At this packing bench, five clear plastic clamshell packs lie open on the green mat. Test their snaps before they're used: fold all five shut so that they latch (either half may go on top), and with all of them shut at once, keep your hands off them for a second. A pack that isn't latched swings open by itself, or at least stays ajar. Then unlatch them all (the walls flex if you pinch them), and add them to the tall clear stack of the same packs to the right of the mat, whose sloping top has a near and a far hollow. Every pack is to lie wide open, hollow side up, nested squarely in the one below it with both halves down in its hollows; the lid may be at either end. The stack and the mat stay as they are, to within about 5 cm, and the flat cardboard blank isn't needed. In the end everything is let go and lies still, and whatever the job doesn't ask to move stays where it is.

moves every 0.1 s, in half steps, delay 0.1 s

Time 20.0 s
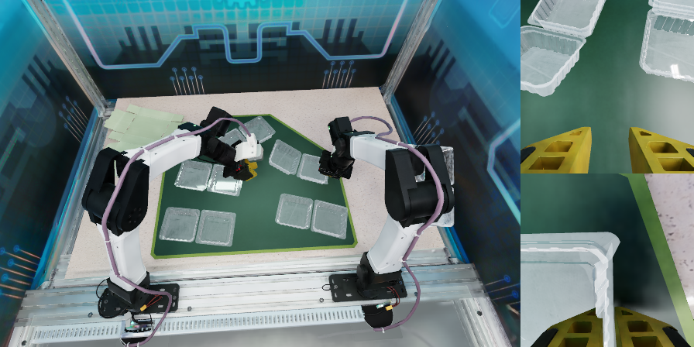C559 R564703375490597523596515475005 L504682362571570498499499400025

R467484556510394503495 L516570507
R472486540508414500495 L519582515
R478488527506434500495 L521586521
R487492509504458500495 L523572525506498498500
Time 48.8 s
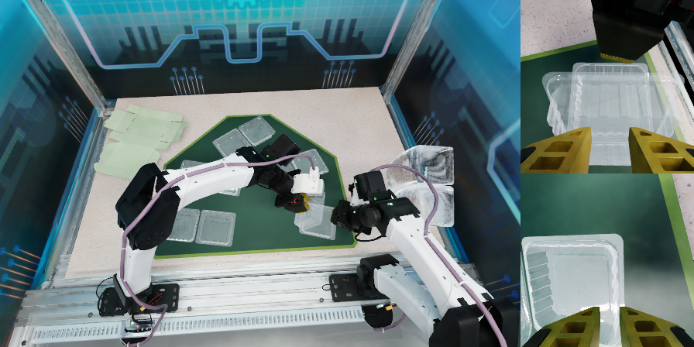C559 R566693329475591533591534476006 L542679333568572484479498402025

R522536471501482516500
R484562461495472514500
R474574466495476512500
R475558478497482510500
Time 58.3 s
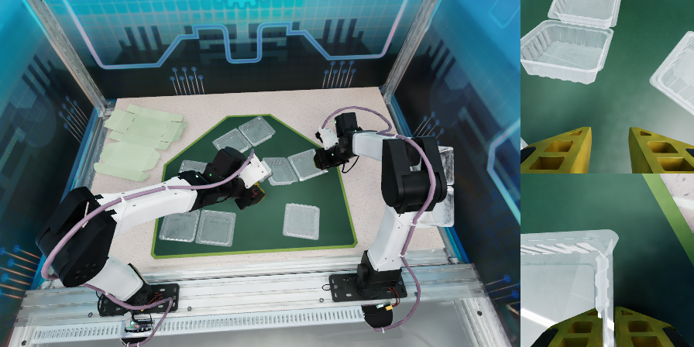C559 R558704386468589532591519537005 L508682347559572536553499415025

R506504498498500496495
R506504498
R504504498
R504496498
R502488498
R498482502498492498495 L502506500500496500500
R492476508498484498495 L502510502500494500500
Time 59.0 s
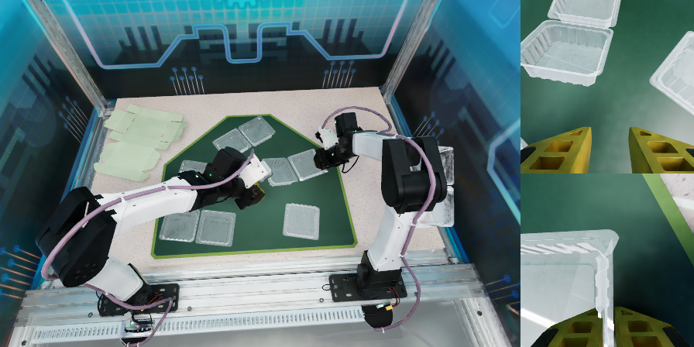C559 R558704386468589532591519537005 L508682347559572536553499415025

R470474526500456498495 L507538512500476500500
R449480541500432498495 L513560523502458500500
R442484537500428500495 L518576531504454500500
R445488515498434502495 L522586535504456500500
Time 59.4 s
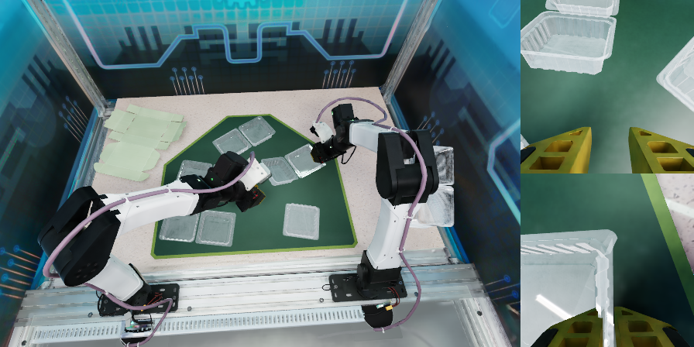C559 R554703393465590527583516553005 L508687347556573540560498420025

R465492490496454502495 L518574539506466498500
R479494485496470504496 L516560539508476496500
R487506483496482504495 L518544531510484495500
R491516487496488504496 L519540525510490497500
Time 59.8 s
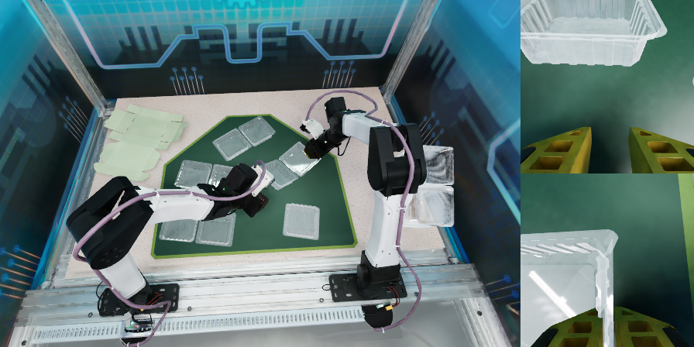C559 R549703395461590521571515568005 L509698350549574546570498429025

R493514490496490504495 L515530519508492496500
R493508490496492504496 L511524513506494498500
R495504490496492504495 L509518509506494498500
R495504490496494504496 L508518508506496500500
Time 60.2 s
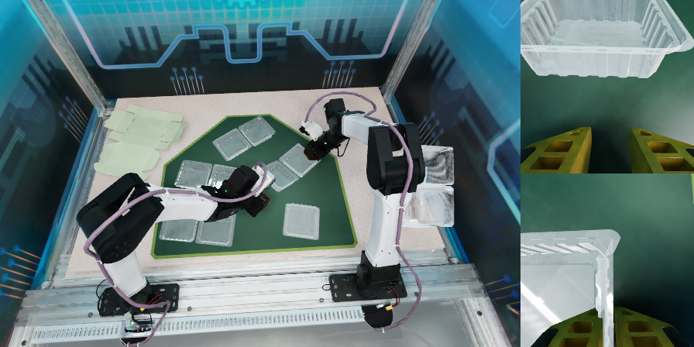C559 R549704394461590519570516570005 L510700352549573548572498430025

R495504490496494504496 L506520506504496502500
R495504490496494502496 L506520506504496502500
R497504490496496502496 L504518504
R496504492 L504508504
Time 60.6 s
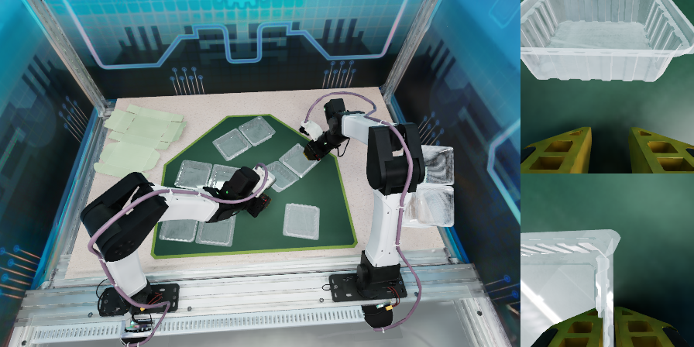C559 R549704394460590519569516571005 L511702352549572549572499431025

R496502494
R498502494
R498502494
R498502494
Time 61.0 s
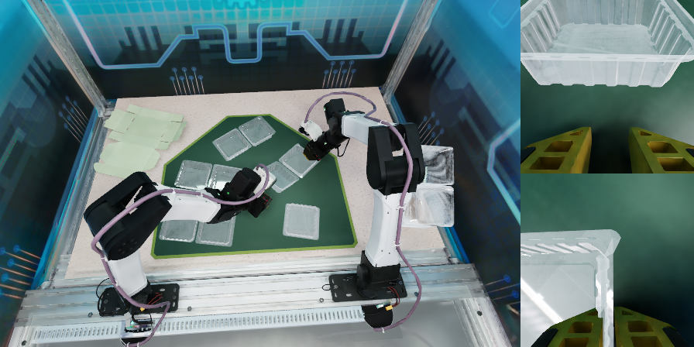C559 R548704394459589519568516572005 L511702353548571551573499432025

R500502494 L500504498
R500502496
R500502496
R500502496
R500502496
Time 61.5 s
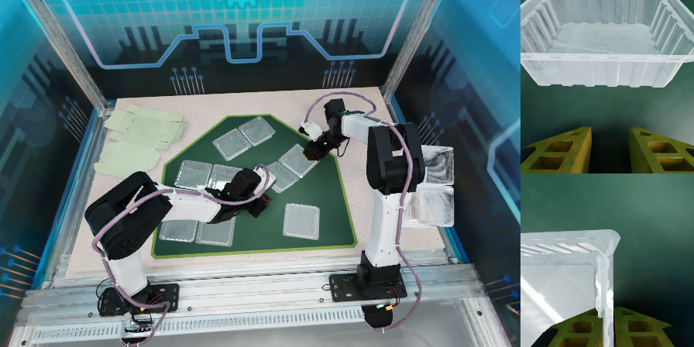C559 R548704394459589518568517572005 L511702353548572551573499432025

R500502496
R500502498
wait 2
L511500511
L525500526
L538492540
L549474553
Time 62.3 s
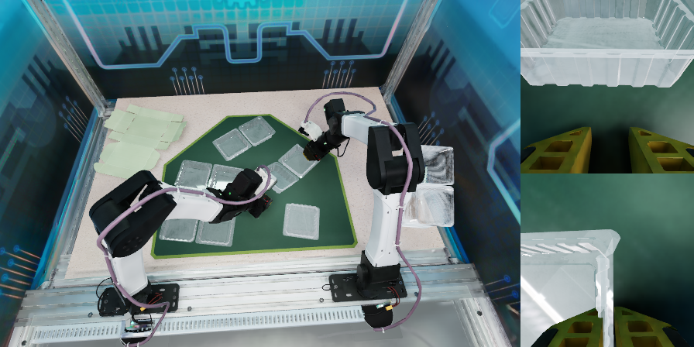C559 R548704394459589518568517572005 L513704354548572550573500432025

L539436544
L530402536
R502502498498500502496 L530394536
R502500498496500504496 L532394536
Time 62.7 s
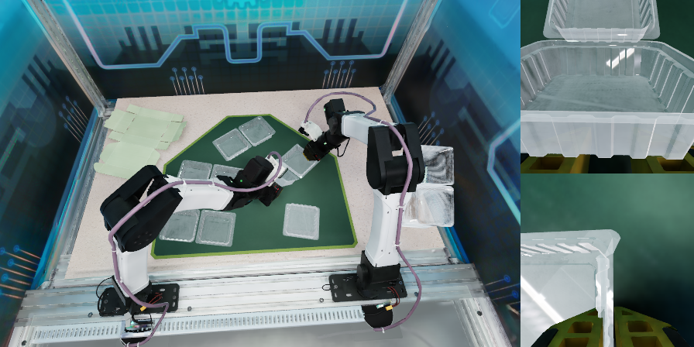C559 R548704394459589518568517572005 L521697361549571551573499432025

R500500498489500509496 L536408542
R500498500485500515496 L537428548496500504500
R504496500483500517496 L539462550494500506500
R504496498483500517496 L535494550489500509500
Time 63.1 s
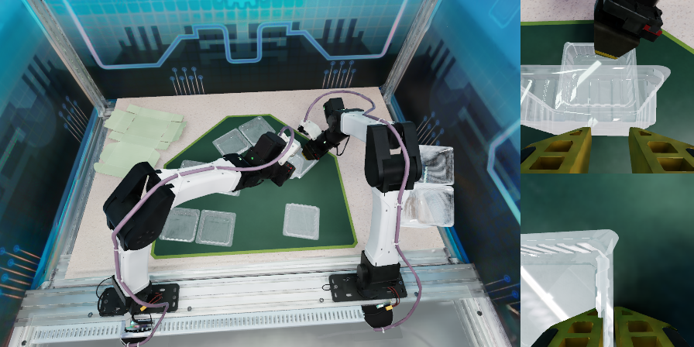C559 R547704394455588513566524571005 L530680369551567554573499431025

R508496498489500511496 L520510539489500511500
R508496498494500506496 L512508531491500509500
R508496498 L499500520494500506500
R510496501 L493494516496500504500
